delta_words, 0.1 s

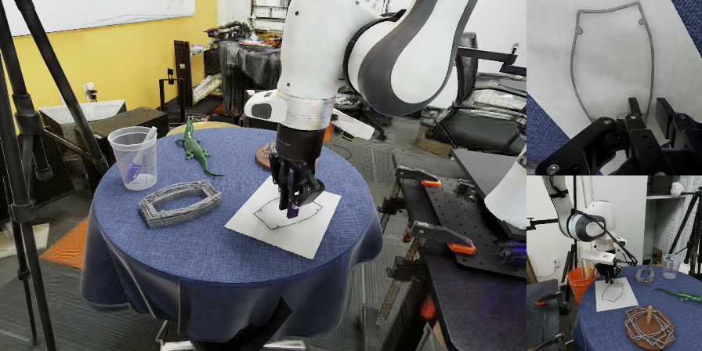R 67 340 455, -2 100 1, 49 1 -87, 23. Camera 378, 3 52 86, 100 -6 0

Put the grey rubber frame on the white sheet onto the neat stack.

R right 14 up 9 tipnear 1 tipright 1
